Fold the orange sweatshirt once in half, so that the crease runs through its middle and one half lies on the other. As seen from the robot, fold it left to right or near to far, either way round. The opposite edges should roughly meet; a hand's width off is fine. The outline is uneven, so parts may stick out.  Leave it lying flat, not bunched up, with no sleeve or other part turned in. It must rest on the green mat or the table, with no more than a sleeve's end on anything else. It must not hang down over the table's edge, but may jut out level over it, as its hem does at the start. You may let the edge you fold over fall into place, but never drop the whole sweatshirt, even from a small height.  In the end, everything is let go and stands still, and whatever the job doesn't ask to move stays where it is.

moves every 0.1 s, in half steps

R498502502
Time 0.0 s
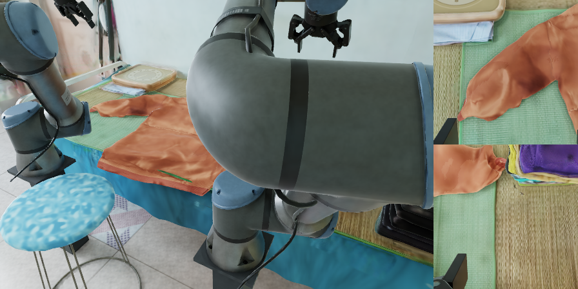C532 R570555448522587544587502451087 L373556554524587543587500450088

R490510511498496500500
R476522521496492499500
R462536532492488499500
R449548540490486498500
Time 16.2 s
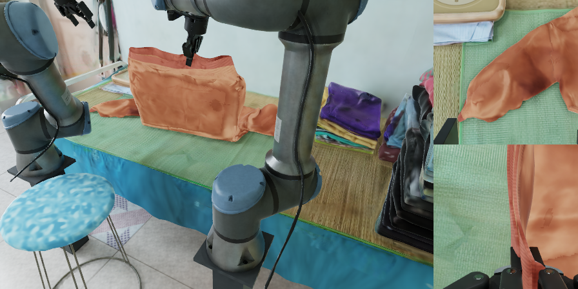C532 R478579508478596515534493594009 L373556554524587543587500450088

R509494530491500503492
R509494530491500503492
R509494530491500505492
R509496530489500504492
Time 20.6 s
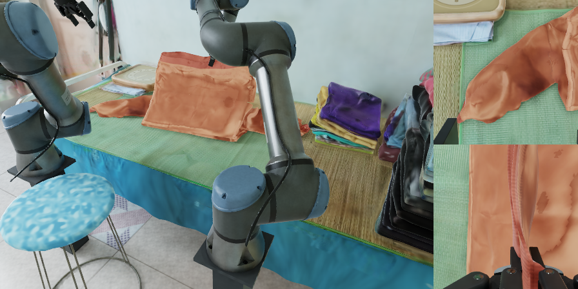C532 R497598563465591479532532589009 L373556554524587543587500450088

R507530517
R507532517
R507532517
R506530515
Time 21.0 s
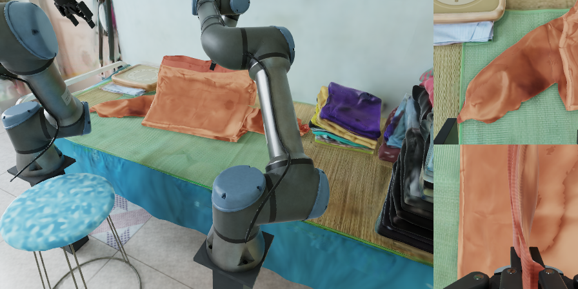C532 R498603566465591479532533589009 L373556554524587543587500450088

R506526515
R504524513
R504522513
R504522511
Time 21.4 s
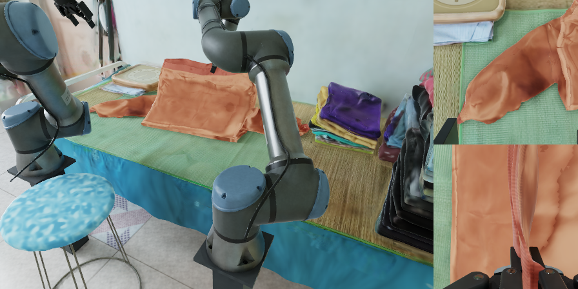C532 R499607568465591479532532589009 L373556554524587543587500450088

R505518509
R503516507
R501514504
R501516506
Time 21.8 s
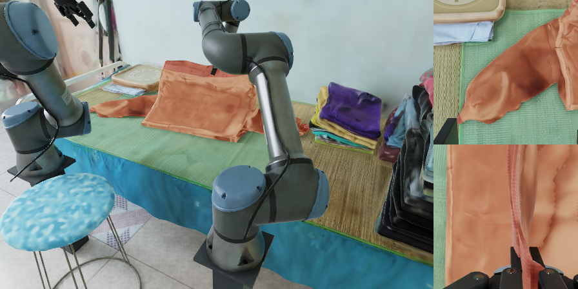C532 R499610569465591479532532589009 L373556554524587543587500450088

R501516504
R503514505
R503512505
R503510505
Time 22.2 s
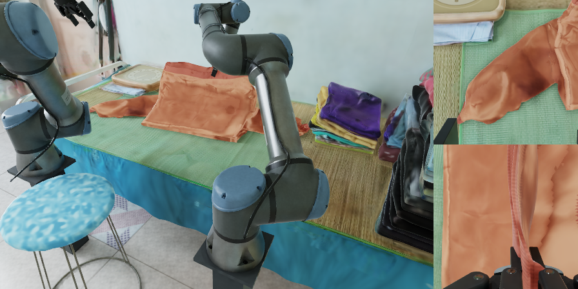C532 R499612570465591479532533589009 L373556554524587543587500450088

R501510504
R502510502
R502510502
R502510502
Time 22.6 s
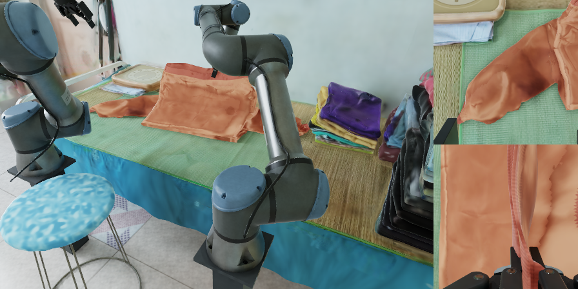C532 R500613570465591479532532589009 L373556554524587543587500450088

R502508502
R502508502
R502508502
R500508502
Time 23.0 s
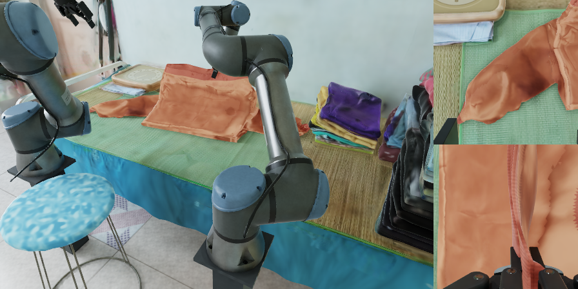C532 R500614571465591479532532589009 L373556554524587543587500450088

R500508502
R502508502
R502508502
R502508502
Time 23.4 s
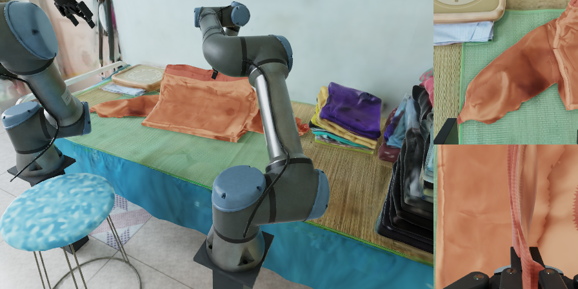C532 R500615571465591479532532589009 L373556554524587543587500450088

R502508502
R500508502
R500506502
hold
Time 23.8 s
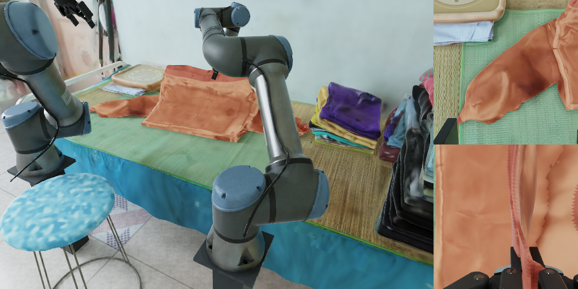C532 R500616571465591479532532589009 L373556554524587543587500450088

hold
hold
hold
R501490504504500501540
R505478509506500499540
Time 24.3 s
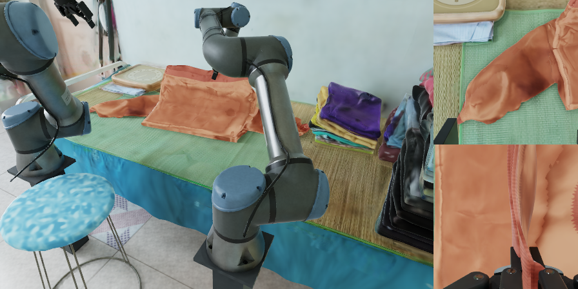C532 R500616572465592480532532589015 L373556554524587543587500450088

R506468513511500498540
R508464515511500496540
R506468513511500496536
R504466515511500496524
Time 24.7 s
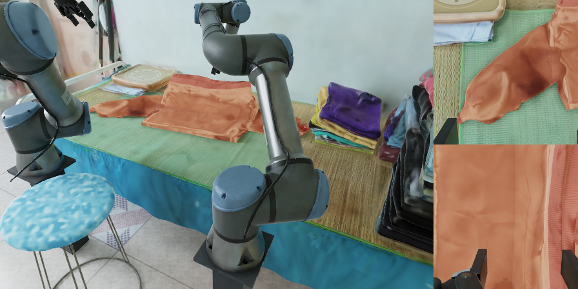C532 R501610574467593486533525591064 L373556554524587543587500450088

R504464515513500496511
R504466513511500496500
R503474507509500497500
R500488502
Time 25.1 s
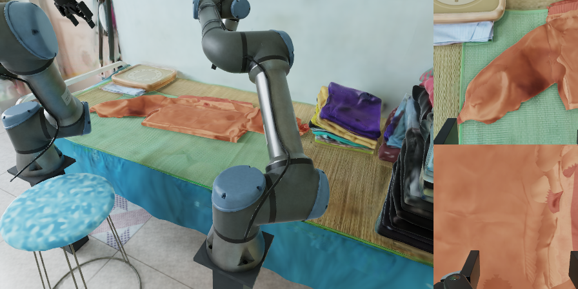C532 R502606576470595491533519592070 L373556554524587543587500450088

R500494500
R500496500
R500496500
hold
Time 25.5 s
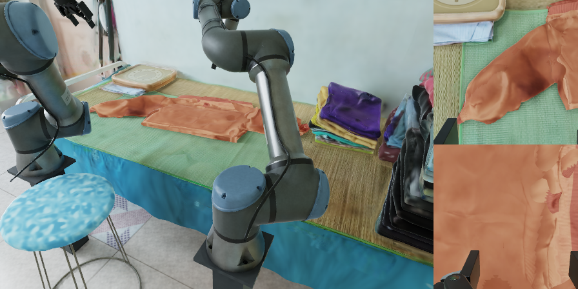C532 R502606576469595491533519592070 L373556554524587543587500450088

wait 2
R503490496
R512472486502500498500
R525446468505502495500
R543420448508504491500
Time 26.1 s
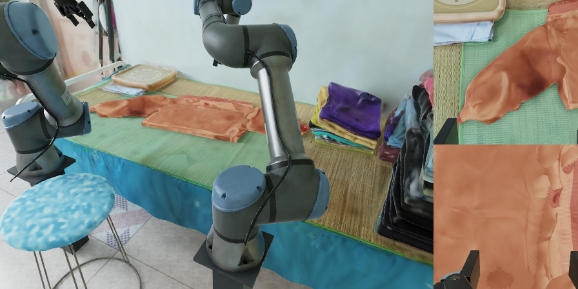C532 R504600573471596493534517593070 L373556554524587543587500450088

R554400426510506489500
R564390405512508488500
R569390384514510486500
R574394366515510484500
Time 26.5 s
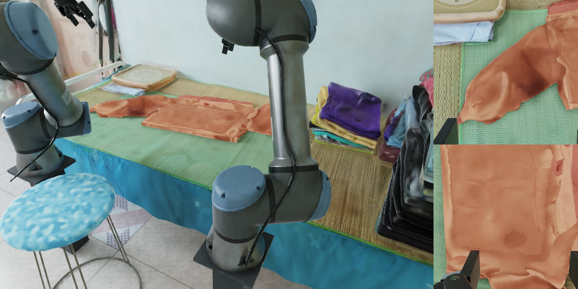C532 R516581555479598502540507592070 L373556554524587543587500450088

R577408350515510484500
R574422342514510486500
R570442341514510486500
R563456346512510488500
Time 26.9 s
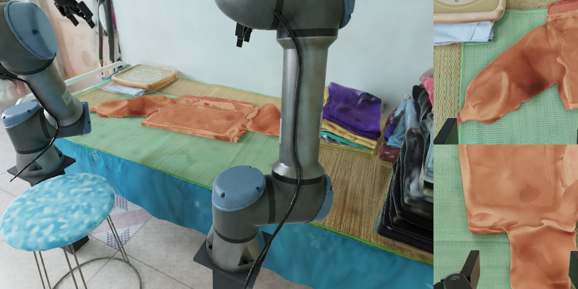C532 R529567527488599512545495589070 L373556554524587543587500450088

R557472359512508488500
R546486380510508489500
R535496408508506491500
R521500443505504495500
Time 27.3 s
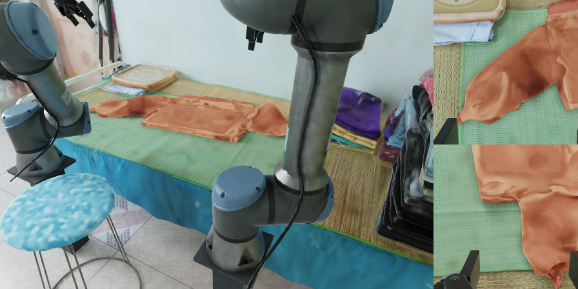C532 R536565506495598518549487586070 L373556554524587543587500450088

R510500475
R503500494
hold
hold
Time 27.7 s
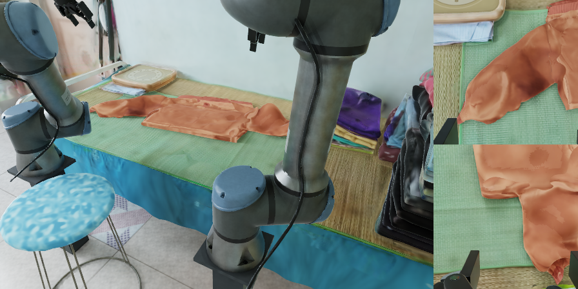C532 R537565504496598519549486586070 L373556554524587543587500450088

hold
hold
hold
hold
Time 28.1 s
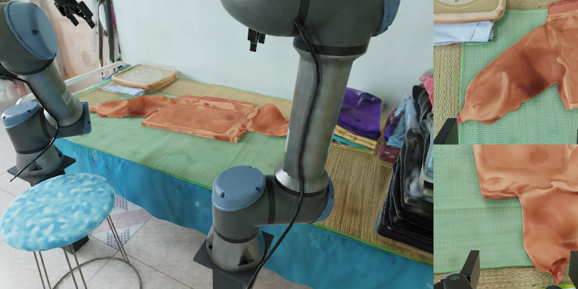C532 R537565504496598519549486586070 L373556554524587543587500450088

hold
hold
hold
hold
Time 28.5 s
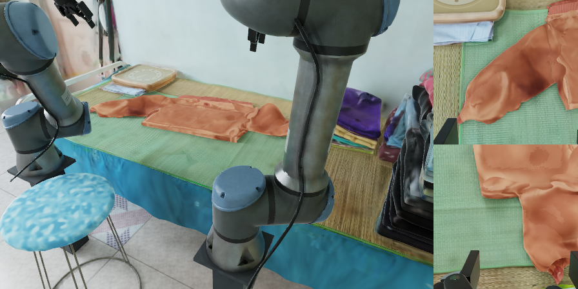C532 R537565505496598519549486586070 L373556554524587543587500450088

hold
hold
hold
